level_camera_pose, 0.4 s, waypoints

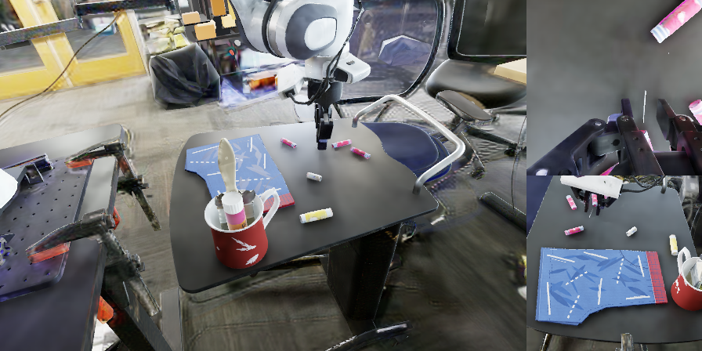R 112 393 626, -2 100 -1, 4 1 100, 28. Camera 414, -5 61 79, 100 9 0
R528598406498600499504501600028

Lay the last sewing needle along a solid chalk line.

R529602407500600500504500600028
